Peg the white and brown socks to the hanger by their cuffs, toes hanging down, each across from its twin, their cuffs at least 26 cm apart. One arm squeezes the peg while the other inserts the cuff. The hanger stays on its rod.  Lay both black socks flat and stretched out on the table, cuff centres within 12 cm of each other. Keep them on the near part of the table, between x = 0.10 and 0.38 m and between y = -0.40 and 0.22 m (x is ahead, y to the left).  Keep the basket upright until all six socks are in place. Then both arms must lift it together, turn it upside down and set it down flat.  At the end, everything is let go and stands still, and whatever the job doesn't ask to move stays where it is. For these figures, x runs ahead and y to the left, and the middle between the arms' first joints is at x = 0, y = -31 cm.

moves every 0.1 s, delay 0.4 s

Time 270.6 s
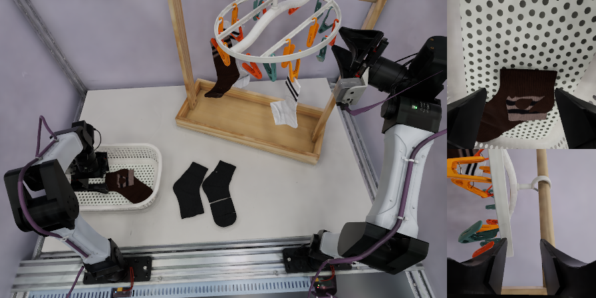C558 R561595386423500563496400495042 L391714355476597489477505597085

R490506506 L497505506503502500500
R489506507 L497505506503502500500
R488505508 L498505505502502500500
R488504508 L497504506502502500500
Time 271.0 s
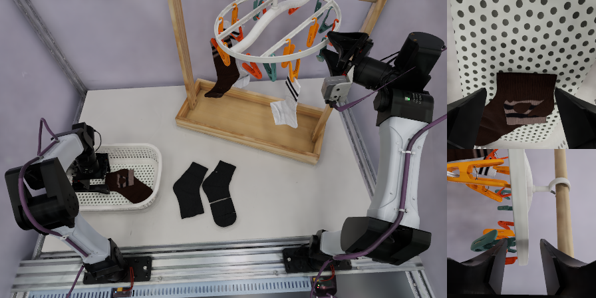C558 R558600391424507564492400501042 L391716356478597490478505597085

R488502508 L497505505502502500500
R490501506 L498504505502502500500
R492500504 L498503504502502500500
R494499502 L498503504502502500500
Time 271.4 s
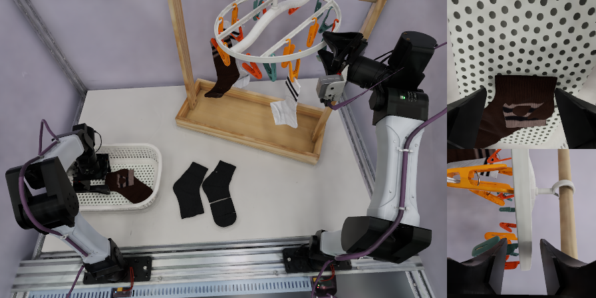C558 R556602392424508565491400502042 L391717356478597490478505597085

R494499501 L498502504502502500500
R494499501 L498502504
R494499501501497500500 L498502504
R494500501 L498502503
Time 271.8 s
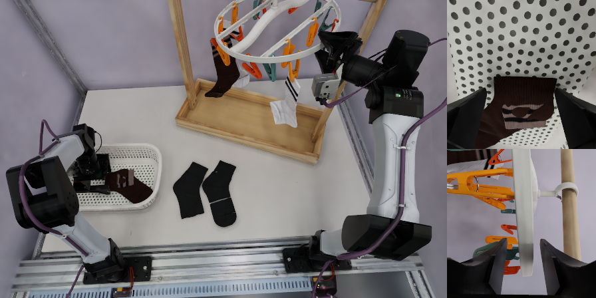C558 R554602394424508565491400502042 L391718356478597490478504597085

R496500500 L498502503
R497499499 L499502502
R498500498 L499502502
R498500499 L499502502
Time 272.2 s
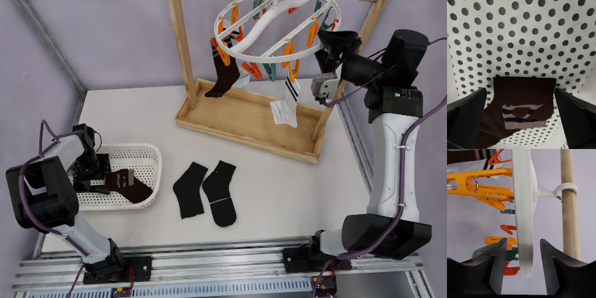C558 R554602394424508565491400502042 L391718356478597491479504598085

L499502502
L499502502
L499502502
L499502502
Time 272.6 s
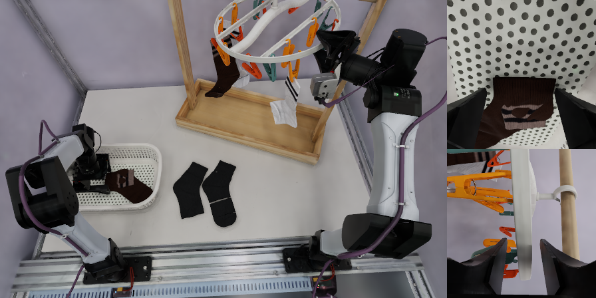C558 R553602394423508564491400501042 L391718356478597491479504598085

L499499501
L500497501
L500496503
L499496505
L499496505
L499497506
L499498506
L499500506
L499501506
L499502506
L499502505
L499502505
L499502504
L500502505
L499502505
L499502504
L499502504
L499502504
L499499504
L499496504
L499493505
L499490505
L499490506
L499491506
L499491506
L499491506
L499491506
L499491506
L499492505
L500495502
L501497500
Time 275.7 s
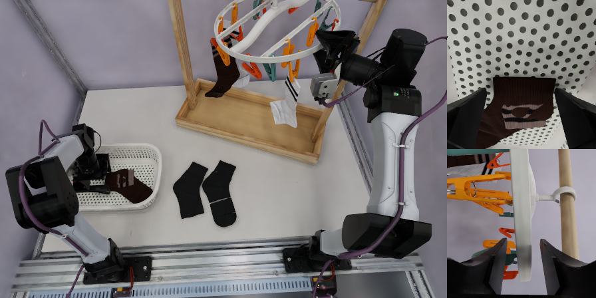C558 R553602394423508563491400501042 L391718356478597491479504598085

hold
hold
L499498501
L499498501
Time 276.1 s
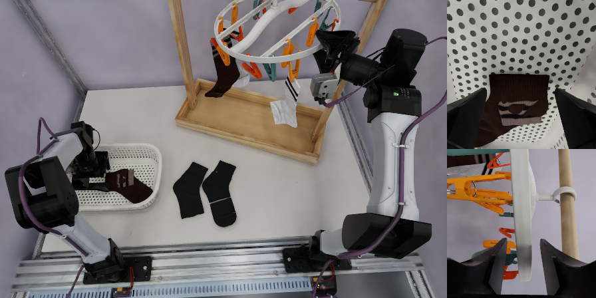C558 R553602394423508563491400501042 L391716358478597492479503598085

L499498501
L500499501
L500499501
hold
L499499501
L500499501
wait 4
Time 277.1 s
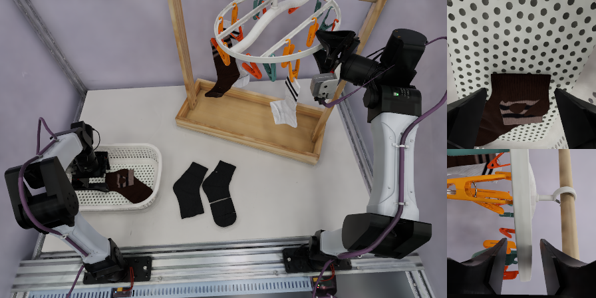C558 R553602394423508563491400501042 L391716357478597492479503598085

L500502501
L500503501
L499505501
L499507500
L500510499
L501512498
L501512496
L501511495
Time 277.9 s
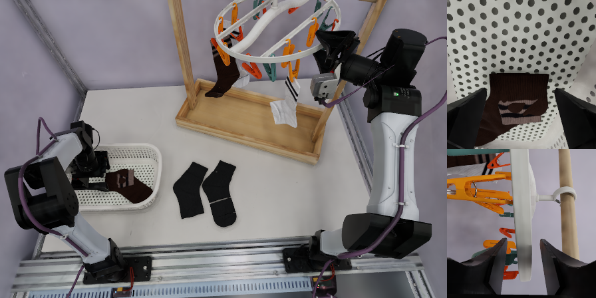C558 R553602394423508563491400501042 L390715358478597493479502598085

L501510494
L502510494497500499500
L502510494497500499500
L502510493497500499500
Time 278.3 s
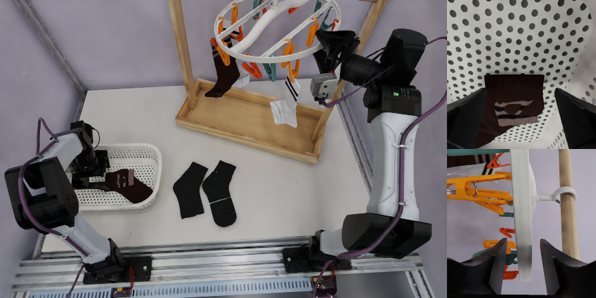C558 R553602394423508563491400501042 L390716359477597495479500598085

L502509493497500499500
L501507495
L501505498
L501503500
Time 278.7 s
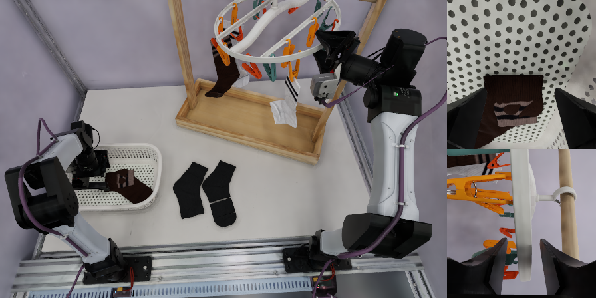C558 R553602394423508563491400501042 L390716359477597495479500598085

L501501500
hold
R500500500500500500495 L500501500499500500495
R500500500500500500495 L500501500499500500495
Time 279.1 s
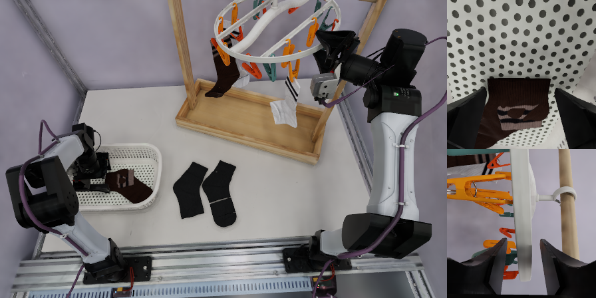C558 R553602394423508563491400501042 L391718358477597493479502598085

R500500500500500500492 L500501500500500500492
R500500499500500500492 L499501501500500500492
R500500500500500500492 L499500501500500500492
R500500500500500500492 L500500501500500500495
R500500500500500500492 L500500501500500500495
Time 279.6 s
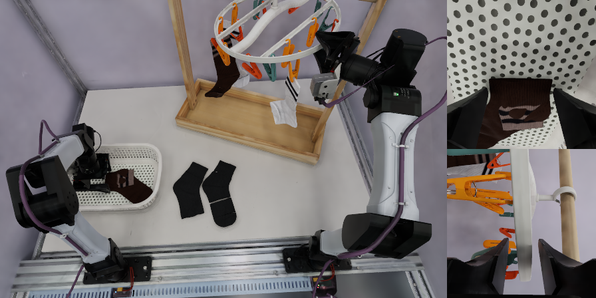C558 R553602394423508563491400501037 L391718357478597493480503598081

R500500500500500500492 L500500501500500500506
R500500500500500500492
R500500500500500500493
R500500500500500500495
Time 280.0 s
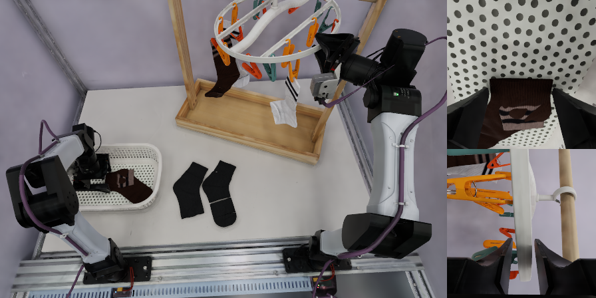C558 R553602394423508563491400501026 L391718357478597492480503598080

hold
hold
hold
hold
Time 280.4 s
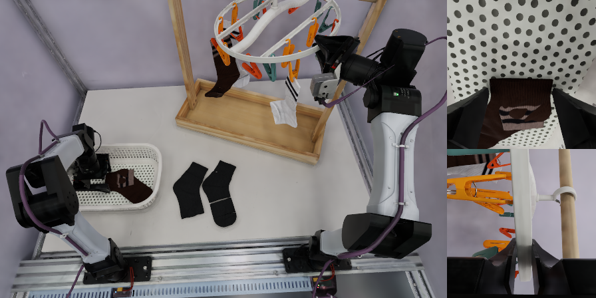C558 R553602394423508563491400501017 L391718357478597492480503598080

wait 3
R495500496500503500500 L500495501
R490501493500506501500 L500490501
R477502488500512501500 L499481502
R468502483501519500500 L498471502
R476499487501517500500 L499473501500500500506
R479499492501521501500 L495467498501501500500
R482503499501525502500 L492463495500503500500
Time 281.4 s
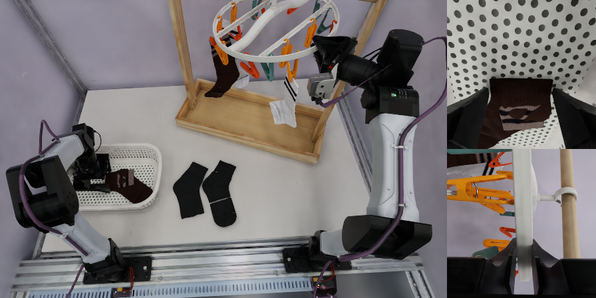C558 R551603394424509565491400502016 L391718357478597492480503598078

R500500500500500500500 L500500500500500500506
R500500500500500500500 L500500500500500500500
R513498500 L503505498
R498497497 L502499499500500500506
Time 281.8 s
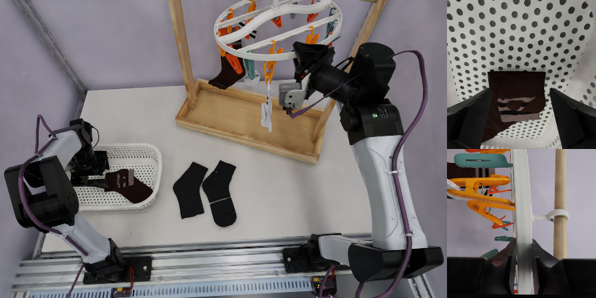C558 R538601387432508573490401501017 L390714358478597492480504598073

R494495495502498500500 L501495501
R499494497 L501495501
R500494497 L501495501501500500506
R500495497 L501495501
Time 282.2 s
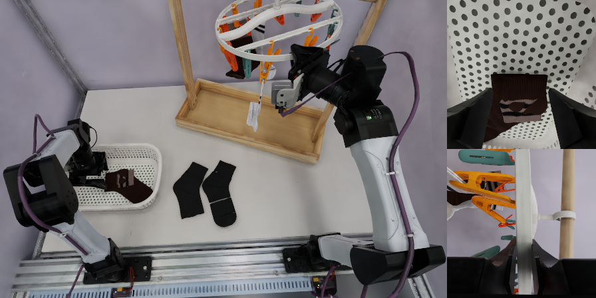C558 R538603388435510575490401504016 L389714358479597490480506598070

R500494497 L501495501
R500495497 L501495501501499500506
R500495497 L501495500
R500495497 L501496500
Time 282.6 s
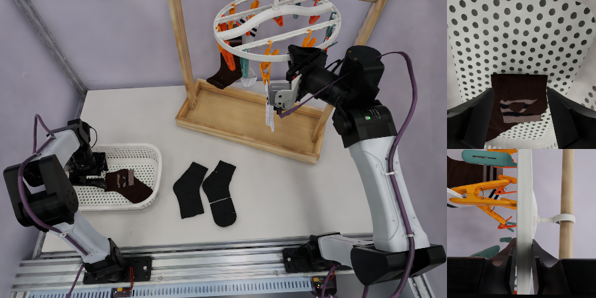C558 R537603388434510574490401504016 L389714358479597490480506598065

R500495497 L501496500501500501506
R500495498 L501496501
R499496498 L500496500
R499496499 L499497500
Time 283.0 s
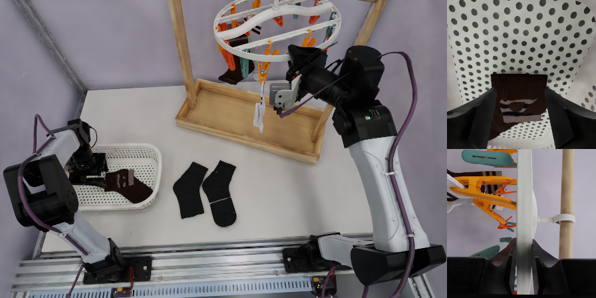C558 R537603388434510574490401504016 L389714358479597490480506598061

R499497499 L498499500
R499497499
R499498499
R499498500
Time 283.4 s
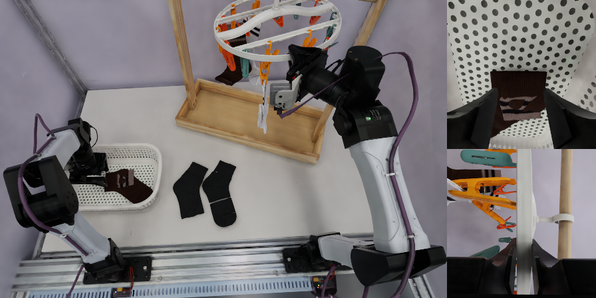C558 R537603388434510574490401504016 L390713358479597491481505598057

hold
hold
hold
hold
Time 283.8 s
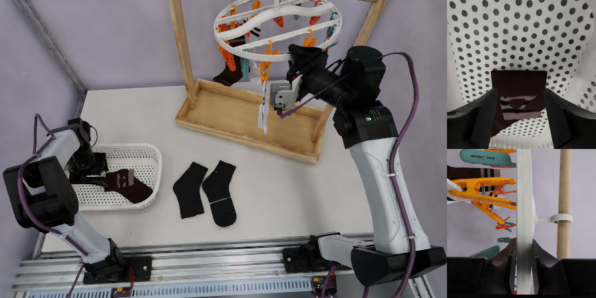C558 R537602387434509574490401503017 L390713358479597491480505598057

hold
hold
hold
hold
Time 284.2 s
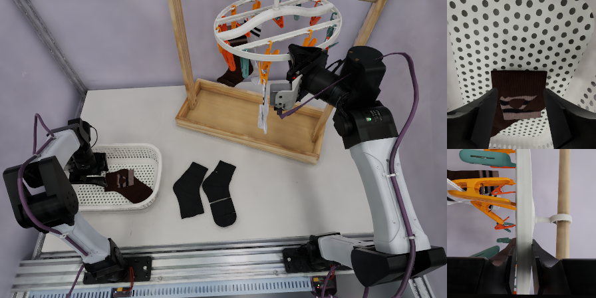C558 R537602387434509574490401503017 L390713358479597491480505598057

hold
hold
R498500500501503500500 L500501500499500500529
R496500500502505500500 L501501501498499500529
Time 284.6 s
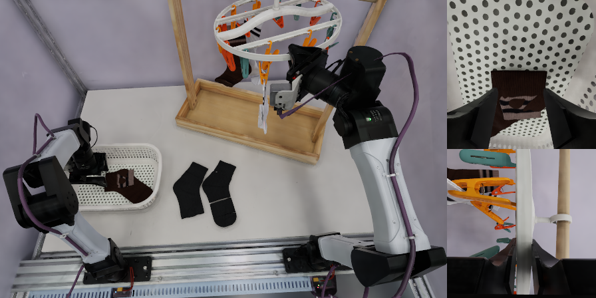C558 R537602387434509574490401503017 L390713358478597491480505598057

R490500500503512501500 L503503501496499499521
R488502500503518502500 L504505501494499499500
R479508503502524502500 L505510498493499499500
R475513507500528503500 L506512496494499499500
R473517513498530503500 L505512495495500499500
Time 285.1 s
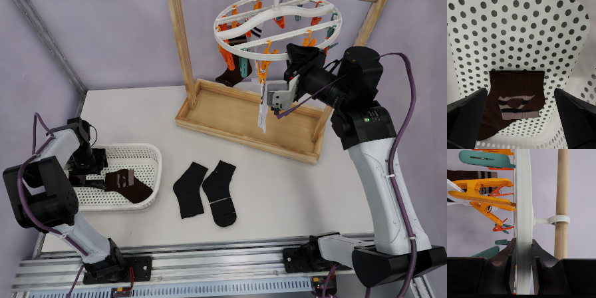C558 R535601387435508575489401502017 L389712359478597492480504598085

R472522519496532503500 L504512495497500499500
R474525526496533503500 L504512494
R474522526496532503500 L504511494
R474518525498531504500 L504511492
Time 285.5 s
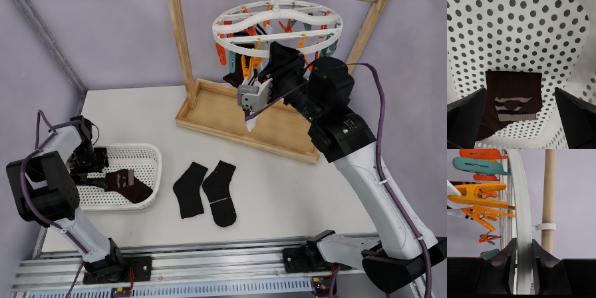C558 R526597384444501583491401495017 L390714360478597488479508597085

R473516525499529504500 L504511491499500500500
R472516527499527504500 L504511491501500500500
R474517527499524503500 L504509493503500500500
R479517520498518502500 L503505496504500501500
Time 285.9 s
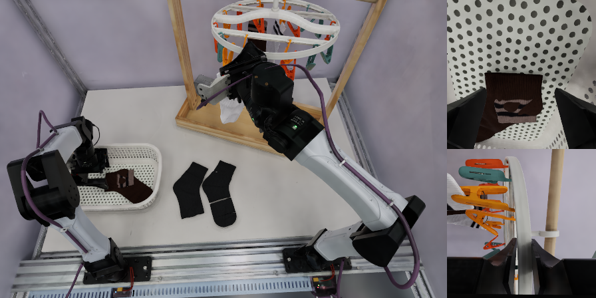C558 R514600389467499594491400496017 L390715360479597487479508597085

R483518517498515501500 L502501500506500501500
R485518515497513499500 L502501500506500501500
R484517516497511499500 L502502498505500500500
R485518515497510498500 L503502498504500500500
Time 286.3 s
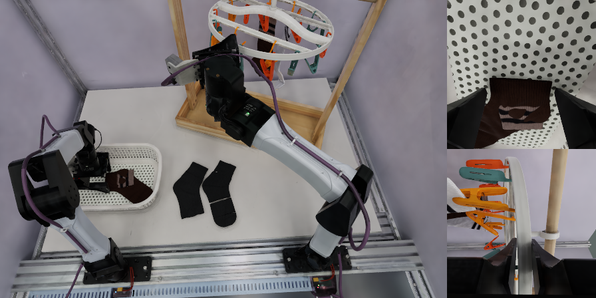C558 R505600398496495600496400495017 L390718357479597486479509597085

R487519513496508497500 L502501499504500500500
R488519510496506496500 L503502498503501500500
R488519510496505496500 L503502498
R488519510495504495500 L502502498
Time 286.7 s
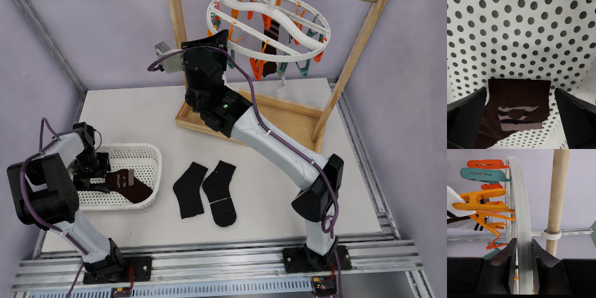C558 R502600402509493599500400493017 L390718358478597490479505598085

R488519511496504495500 L502502498
R488519511495504495500 L502502498
R489520509494503494500 L502502498
R490520507494502494500 L502502499
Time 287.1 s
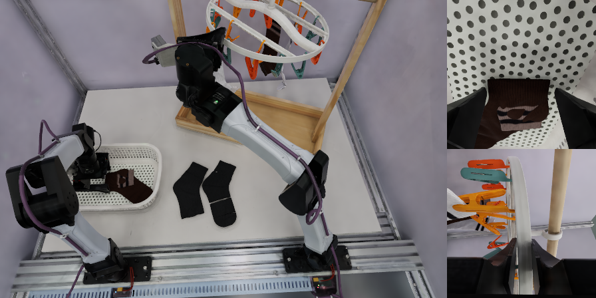C558 R501600404515492599501400492017 L390718358477597493478502598085

R491521505494501493500 L502502499
R491521505494500493500 L502502499
R491521505494500493500 L502502499
R491521505494500493500 L502502499
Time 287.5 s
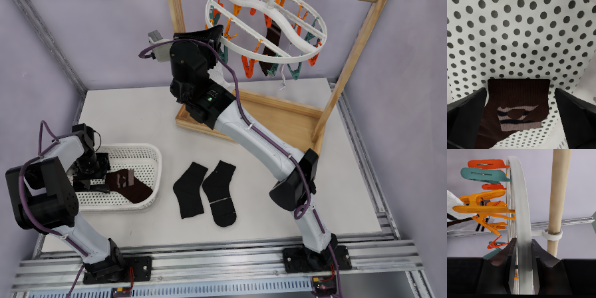C558 R499599406519491598503401490017 L390718358476597494478501598085

R491520505494500494500 L502502499
R491519505495500494500 L502502499
R492517505496499496500 L502502499
R493512503497499497500 L502502499
R495506501 L502502499
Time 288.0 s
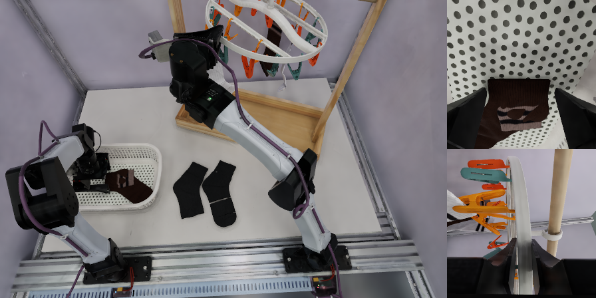C558 R499600406520491598501400491017 L390718358476597494478501598085

R497501500 L502502499
R498499500 L501502499
R498498500 L501502499
R498499500 L501502499
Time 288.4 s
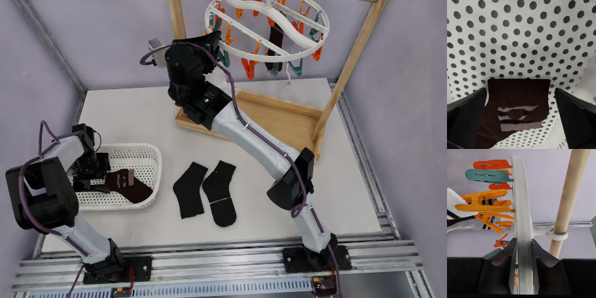C558 R498605407521494598496400495017 L390718358476597494479501598085

R498498500 L501502499
R498498500 L500502499
R498498500 L500501499
R498498500
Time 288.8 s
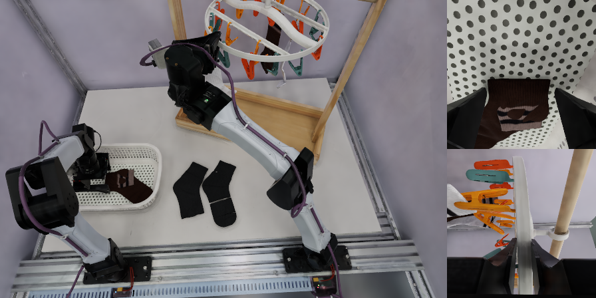C558 R498605407521495598495400496017 L390718358476597494479501598085

R499497499 L500501499
R499497499 L500501499
R500497499
R501497499
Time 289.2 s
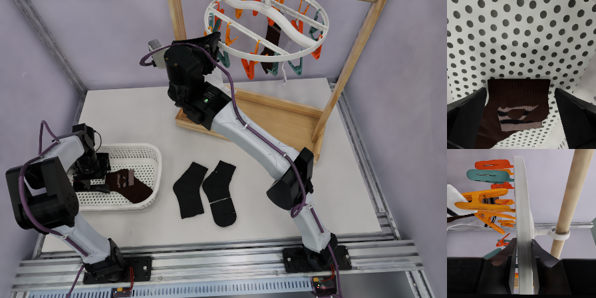C558 R498605407520495598496400496017 L390718358476597494479501598085

R501497499
R502498499
R502498499
R501498499501500500538 L500499499
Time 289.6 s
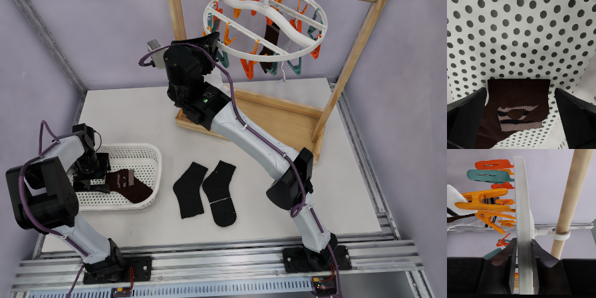C558 R497605407520495598496400496017 L390718358476597494479501598085

R502498499501500500538 L500498499
R503498500500501500530 L501494500
R511498503500504501500 L501490500
R512496494501505501500 L501489500
R508495485501504501500 L500487500
R504496471501504501500 L497487502
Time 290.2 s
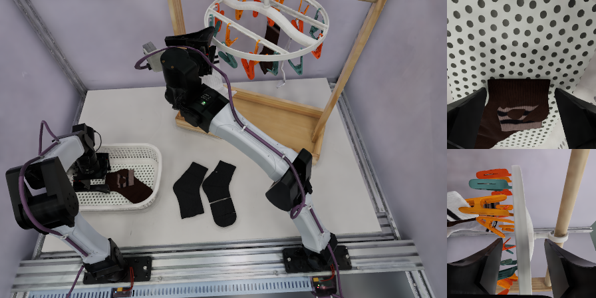C558 R494605406516495599496400496054 L390718358476597494479501598085

R503491457501503502500 L495487504
R505482454503502504500 L494487505503498502500
R512477450503500508500 L494487506503498502500
R521479452502500511500 L494487506503499502500
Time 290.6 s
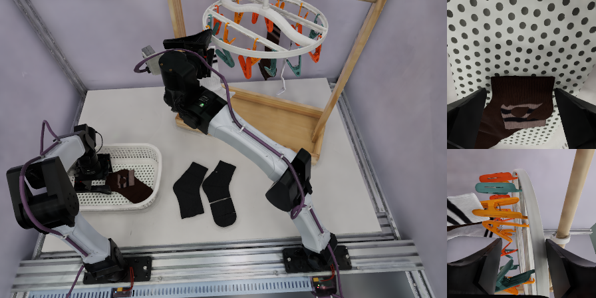C558 R493607406516496599495400496055 L392718356478597492480504598085

R529488455499498513500 L494487506503499502500
R532495456496495516500 L494487506503498502500
R534505458493494516500 L494487506503499502500
R535513461490493516500 L494489506503499502500
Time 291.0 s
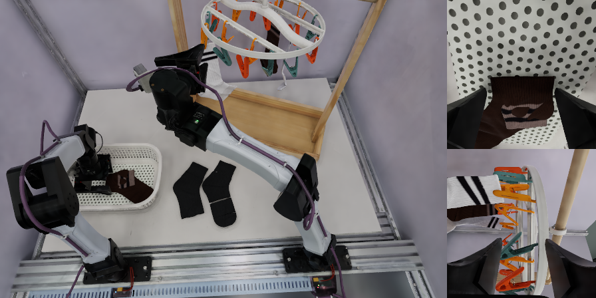C558 R489610394512497599492400498055 L392718356479597491480505598085

R526514472491495512500 L496492504503499502500
R525522476490495510500 L497494502
R525529478488495509500 L497496501
R521529482489496506500 L497499500
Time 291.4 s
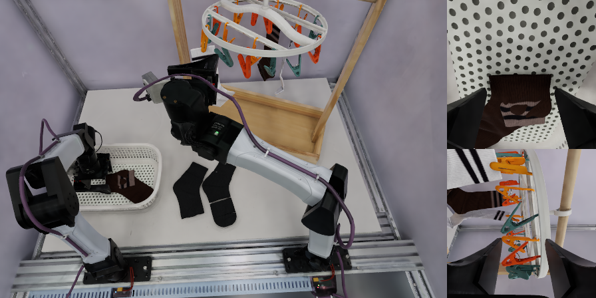C558 R497608382507502600503400502055 L392717357479597491480504598085

R527527483488497507500 L497501500
R530527485488498508500 L498501500
R527524488489499506500 L498501500
R530528492488500505500
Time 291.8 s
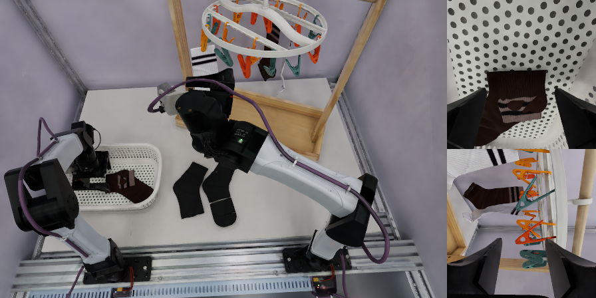C558 R504615376500513599511401513055 L392715357478597494480502598085

R532530496486501505500
R528527498488501504500
R530529501487501503500
R530530503486501503500
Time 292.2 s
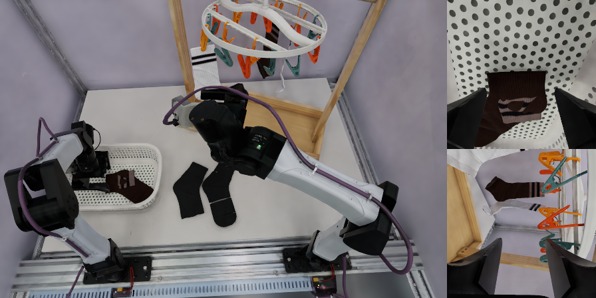C558 R509622372494524597515404524055 L391715357477597493480502598085

R526526503488501502500
R528528504486502502500
R527530504485501503500
R524525502488501502500
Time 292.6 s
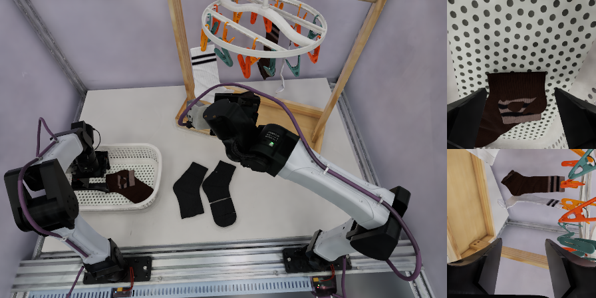C558 R516631372493536593516408536055 L391715357477597493480502598085

R529528501486501503500
R528529499485501504500
R523522498488501505500
R528526496486502505500
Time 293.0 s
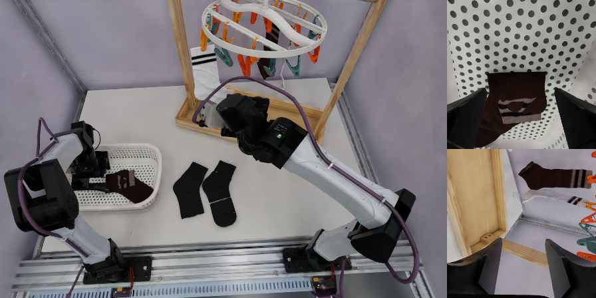C558 R521639375493547588516413547055 L391715357477597493479502598085

R527529493484501506500
R523523492487501506500
R526524491486502507500
R525526488485502509500
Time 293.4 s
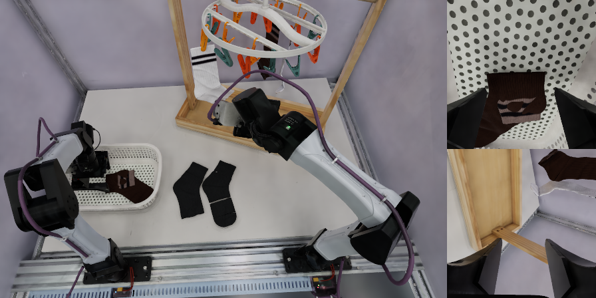C558 R530649377494560580519422560055 L391715357477597494479501598085

R528531483482503511500
R531533481480504512500
R526532477480504514500
R522530474480504516500
